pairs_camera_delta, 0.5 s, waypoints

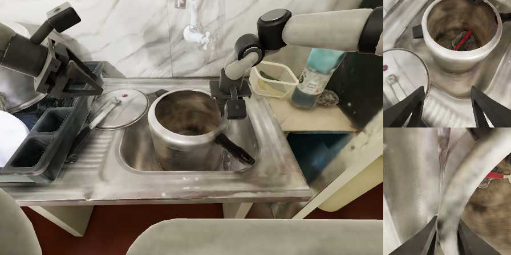R 100 -43 559, 0 68 73, -100 2 -1, 21. L -205 -92 395, 60 23 77, 52 62 -59, 52. Base. Camera 419, 0 -69 -72

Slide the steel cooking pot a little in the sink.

R: position x=-38 y=+9 z=-9 rotation rx=+0.4 ry=+8.6 rz=+8.0 grip=-3 | L: position x=+0 y=+0 z=+0 grip=+1 | base forward=+0 left=+0 turn_left=-0.1
